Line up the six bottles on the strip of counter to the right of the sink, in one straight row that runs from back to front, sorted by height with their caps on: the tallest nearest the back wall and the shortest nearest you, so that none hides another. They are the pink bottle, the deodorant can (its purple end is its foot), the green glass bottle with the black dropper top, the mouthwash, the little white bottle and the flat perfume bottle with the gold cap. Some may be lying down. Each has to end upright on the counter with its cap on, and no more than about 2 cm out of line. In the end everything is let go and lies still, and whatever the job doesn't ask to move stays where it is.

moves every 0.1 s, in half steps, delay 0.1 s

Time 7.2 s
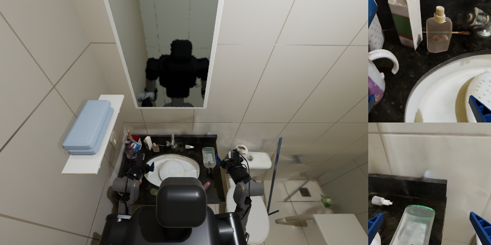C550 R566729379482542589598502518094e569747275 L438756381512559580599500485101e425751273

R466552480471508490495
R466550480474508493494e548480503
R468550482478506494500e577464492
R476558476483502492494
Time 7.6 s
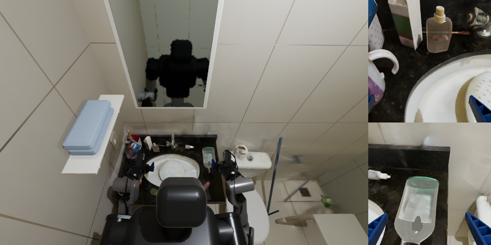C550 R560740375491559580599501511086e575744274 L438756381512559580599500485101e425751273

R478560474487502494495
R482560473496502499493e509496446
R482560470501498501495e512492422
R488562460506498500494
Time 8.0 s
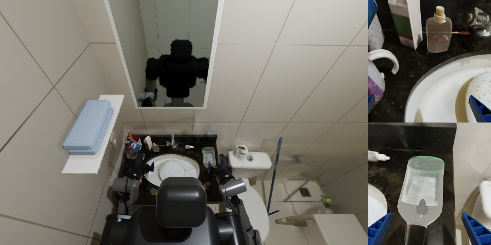C550 R557750371493562578600499510079e579742267 L438756381512559580599500485101e425751273

R487558458511498502500
R493540469
R496532466503500503495
R490520469509500502495
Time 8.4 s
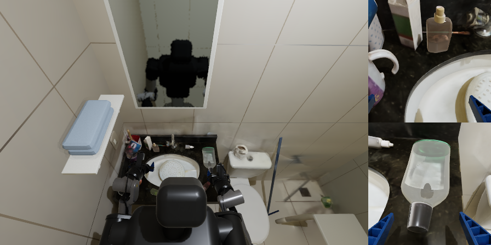C550 R555758365491556582599499511073e575741249 L438756381512559580599500485101e425751273

R490528464506502503500e451490429
R495518476e460496455
R495514482501502501500
R494510483
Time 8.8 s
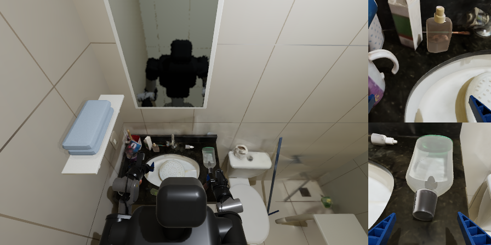C550 R553762360491552585599499511070e569739238 L438756381512559580599500485101e425751273

R492512482501502501500
R494508486
R494508489
R495506490501500501500e475496483
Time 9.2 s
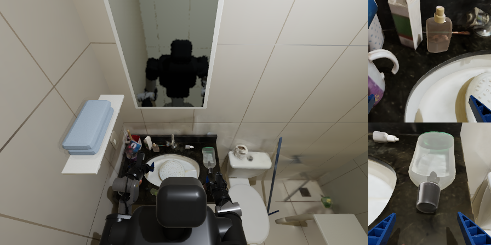C550 R552764357492551585600500510070e565738233 L438756381512559580599500485101e425751273

R495506490e472496480
R499508489501502501500
R498504493
R498504496
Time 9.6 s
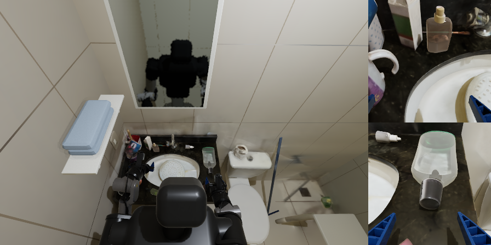C550 R551764356491550586600500510070e562737231 L438756381512559580599500485101e425751273

hold
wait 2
R502512515500502500495
R504522531500502500495
R501524547501500501495
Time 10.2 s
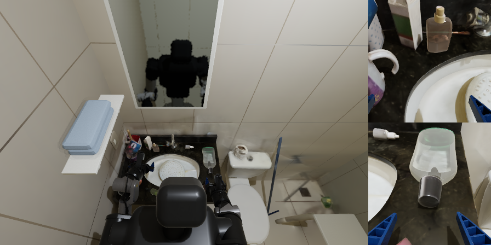C550 R551767358492551586600500509065e561739233 L438756381512559580599500485101e425751273

R500524551
R498522547
R498520544
R497514536500500500495
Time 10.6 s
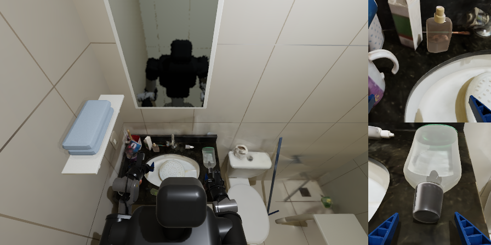C550 R551772366492550586600500509063e561743240 L438756381512559580599500485101e425751273

R497510527500500500495
R499504516500500500495
R500500506503500500495
R500498503503500500495
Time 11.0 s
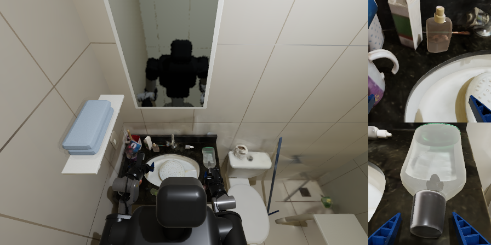C550 R551774370492550586600500509056e561745245 L438756381512559580599500485101e425751273

R500502500500502500495
R500502500500500500495
R500500500499500501495
R501500501499500499495
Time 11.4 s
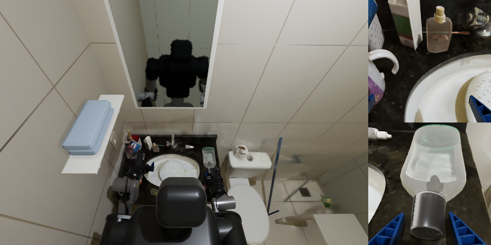C550 R551774370492550586600500509048e560745245 L438756381512559580599500485101e425751273

R501498501500500500495
R500498500500500500495
R500500500500500500495
R500500500500500500495
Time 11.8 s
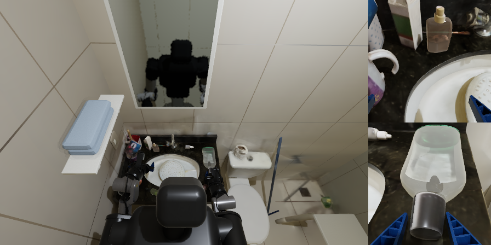C550 R551774370492550586600500509041e560745245 L438756381512559580599500485101e425751273

R500502500500500500495
R500502500500500500495
R500500500500500500495
R500488500500500500509
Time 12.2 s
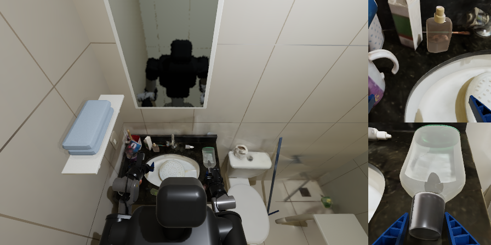C550 R551774371492550587600500509041e561745245 L438756381512559580599500485101e425751273

R500474503
R501456511
R501444517
R500440521
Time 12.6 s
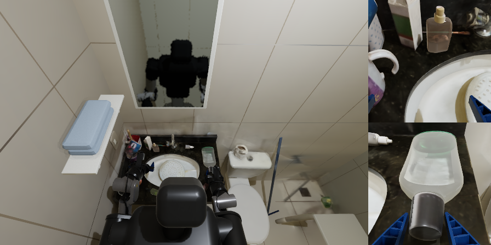C550 R551767371492551586600500509041e561746248 L438756381512559580599500485101e425751273

R500440524
R499442528
R500442530e532502556
R500464521e527500536
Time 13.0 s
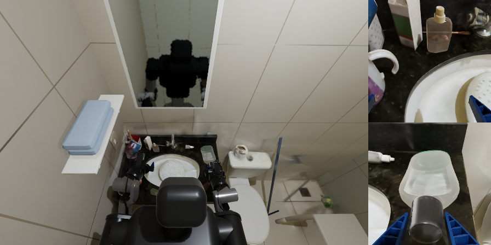C550 R551758375492551586600501509040e563747255 L438756381512559580599500485101e425751273

R499484510
hold
hold
hold
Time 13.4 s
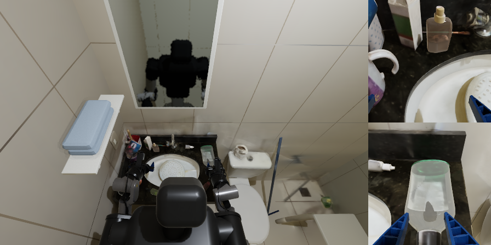C550 R551755377492550586600500509040e566747259 L438756381512559580599500485101e425751273

R500510494493500499524
R501522490486500498524
R498538490480502498513
R498554490477502498500
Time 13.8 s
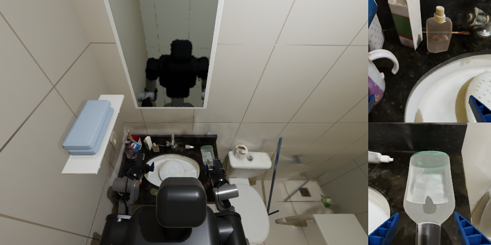C550 R551759376493556583600500508062e567747261 L438756381512559580599500485101e425751273

R497560497482500499500e522494520
R499560501484500499500e526492519
R499536501490500496500
R497524506497500500491
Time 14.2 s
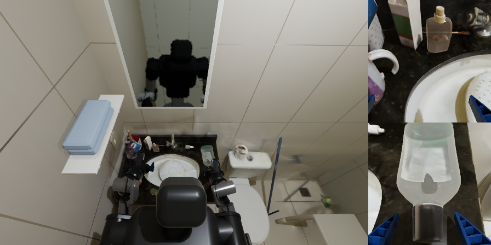C550 R551771375495567574600499507063e569747264 L438756381512559580599500485101e425751273

R498526509501500501491
R500522503500500500460
R499510499497500500460e510496501
R499502499500500500460e511496502
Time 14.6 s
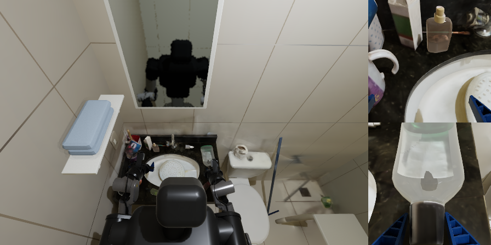C550 R551774376495567574600500507040e569747264 L438756381512559580599500485101e425751273

R500500500500500500462
R499500499500500500462
R500500500500500500462
R500488503
R499476504
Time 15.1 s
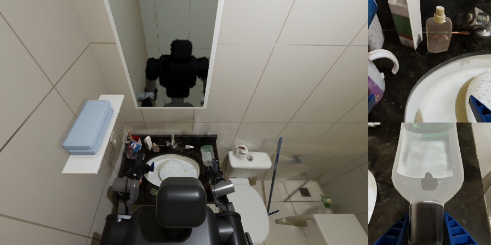C550 R551774376495567574600500507039e571746266 L438756381512559580599500485101e425751273

R501456511
R501444514
R501458514
R500482508e515494513
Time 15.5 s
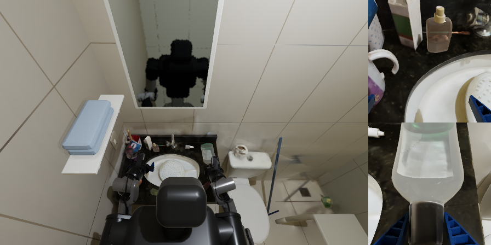C550 R551767377495567574600500507039e572746269 L438756381512559580599500485101e425751273

R500496503e513494504
hold
hold
hold
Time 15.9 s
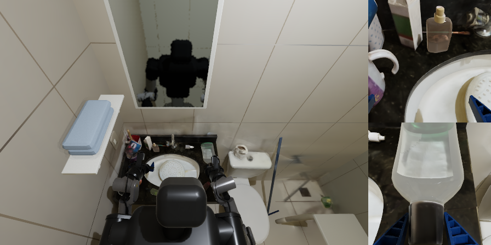C550 R551766378495567574600500507039e573745271 L438756381512559580599500485101e425751273

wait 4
R500478500
R500454503
R502446507504490490490
R502448507506480478490e561466531
R503458506507476471490e571458526
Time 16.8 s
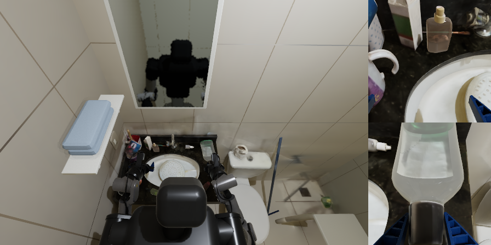C550 R551758378494566575599495512039e577743276 L438756381512559580599500485101e425751273

R503462506508474470490
R499466504507474471490
R500466506507474471490
R500470506507476471490e556448519
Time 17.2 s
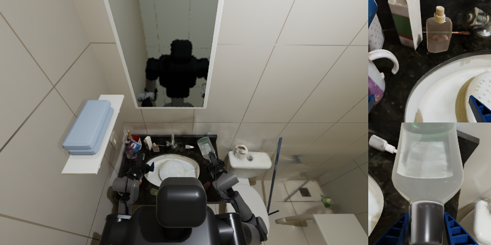C550 R551749379493563577590471532039e589734280 L438756381512559580599500485101e425751273

R500470506508476470490e559442518
R502472504507474469490
R500474506506476470490
R502474507508478470490
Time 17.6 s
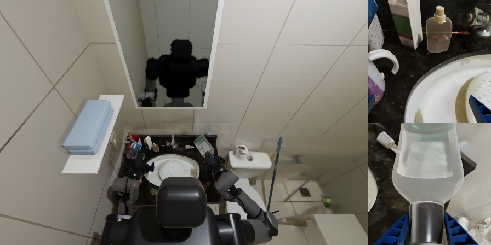C550 R551744380493561579577453543039e598726283 L438756381512559580599500485101e425751273

R500474508508476470490e536444517
R500476508506476470490e539436519
R502476510505476467490
R501476511507478469490
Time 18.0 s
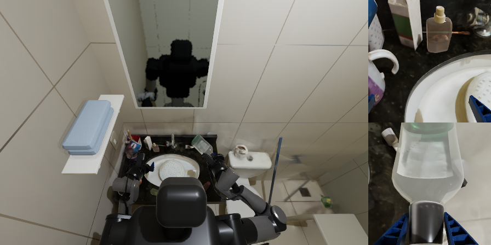C550 R551738382492558581553434553039e604714287 L438756381512559580599500485101e425751273

R502476513506478470490
R502478513504478469490e519448517
R504478514504478469490e516446518
R502480515504478469490
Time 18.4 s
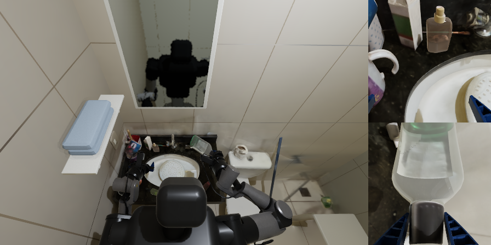C550 R550734384491558581531424557039e607707290 L438756381512559580599500485101e425751273

R504480517504478469490
R502484518504478469490
R504484520504478469490
R501486520503478470490
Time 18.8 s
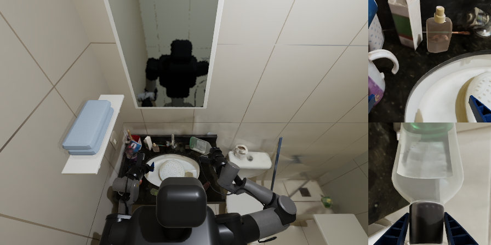C550 R550731388490557581502418558039e609699293 L438756381512559580599500485101e425751273

R502484521503478470490
R502486521501478469490
R504488522501480469490
R503488524501478469490
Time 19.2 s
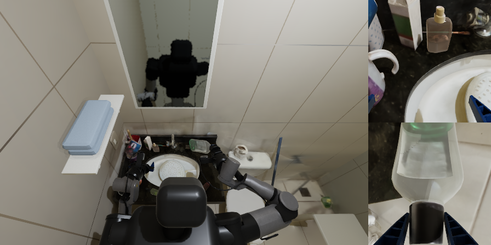C550 R551729391490559580473421555039e609693296 L438756381512559580599500485101e425751273

R501490525500478470490
R503490527500478470490
R501490525500478470490
R504492525500478470490
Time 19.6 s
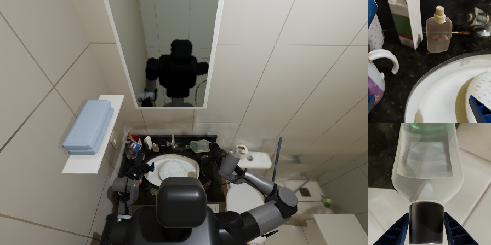C550 R551727396490561578447430548039e608690300 L438756381512559580599500485101e425751273

R503492527500478470490
R503494527499478472490
R500494527499476472490
R500494527499476472490
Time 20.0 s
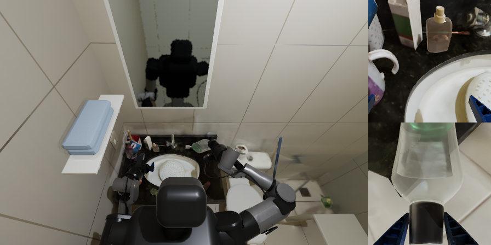C550 R551726401490564576425445537039e606687303 L438756381512559580599500485101e425751273

R500496527497476473490
R500496527497476473490
R500496530497476473490
R499498531497476473490
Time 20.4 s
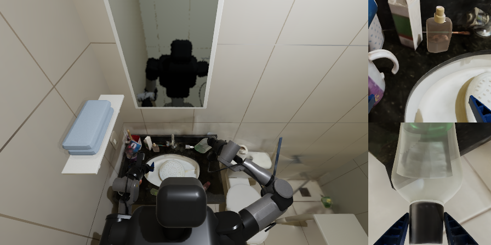C550 R551726406490568573409464521039e604685307 L438756381512559580599500485101e425751273

R501498531497476473490
R501500531496474475490
R500500533496474475490
R500502535496474475490
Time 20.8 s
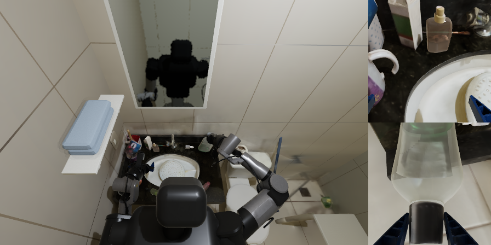C550 R551726413490571569401483503039e600684312 L438756381512559580599500485101e425751273

R499504534496476478490
R501502523498486487490
R499506516500494494490
R499512516
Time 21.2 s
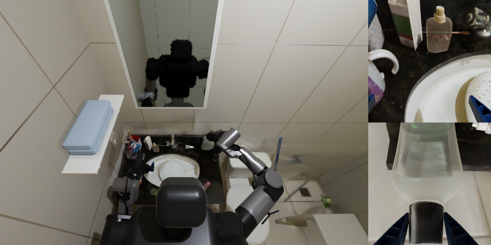C550 R551726418490574567401497489039e596684317 L438756381512559580599500485101e425751273

R498514514498498496490
R501510511
R499508510499498499490
R499508510
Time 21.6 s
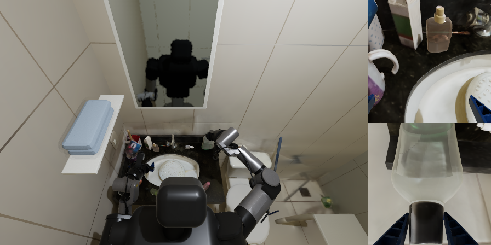C550 R552729421491574566401499487039e594685319 L438756381512559580599500485101e425751273

R499508510500498497490
R499508510
R499504504
R499502501
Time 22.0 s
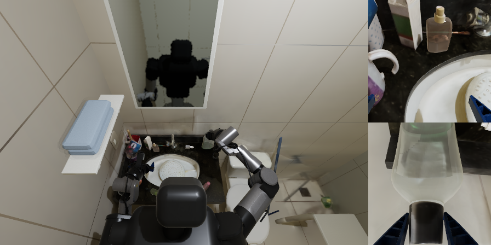C550 R551730423491575566401500486039e593685320 L438756381512559580599500485101e425751273

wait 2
R499510501
R500518503
R500522500
R500518500
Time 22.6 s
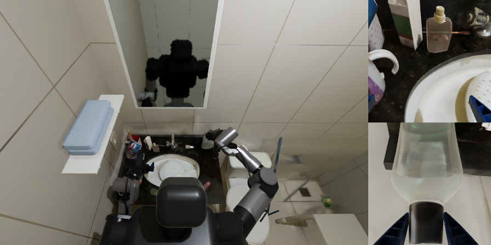C550 R551732423491574566401500486039e593686320 L438756381512559580599500485101e425751273

R500516500
R501516499
R501516499
R500514500
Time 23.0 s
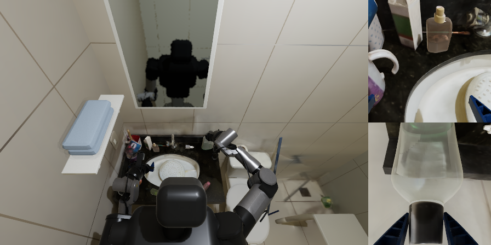C550 R551734423491574566401500486039e593687320 L438756381512559580599500485101e425751273

R499508499499498501524
R500506497497498500524
R503504497499500499520
R504502498
